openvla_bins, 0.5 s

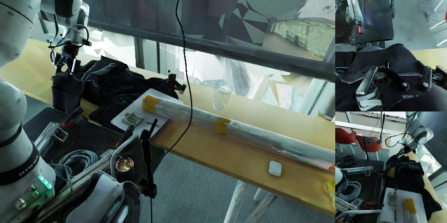R -491 -163 1121, -30 94 15, -86 -34 39, 78. Camera 745, 0 -74 -67

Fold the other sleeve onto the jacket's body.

135 123 140 116 125 133 111
